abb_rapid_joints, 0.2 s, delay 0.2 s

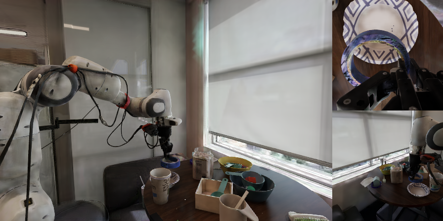R joints 24 -1 -4 -115 -1 119 26, 536 194 126, 9 2 -100, 8 100 2, 13. Camera 161 -556 423, 45 89 -7, 89 -45 -1
MoveAbsJ [24.1,-1.1,-3.9,-114.9,-1.3,119.0,26.0], vmax, fine, tool0;
g_MoveTo 12.8;

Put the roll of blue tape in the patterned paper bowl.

MoveAbsJ [24.7,-2.7,-3.0,-123.1,-4.0,125.4,32.5], vmax, fine, tool0;
g_MoveTo 0.4;
